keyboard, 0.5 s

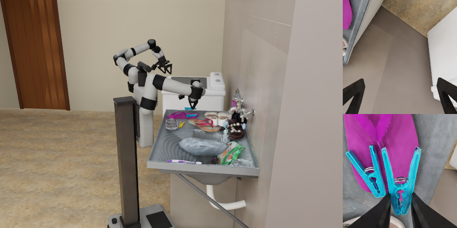R 159 728 2133, -2 100 9, -5 -9 99, 23. L -30 504 2328, 38 92 7, -48 13 87, 89. Base. Camera 792, 0 34 94, 100 0 0

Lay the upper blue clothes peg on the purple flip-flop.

R> d2 f1 w10 x11
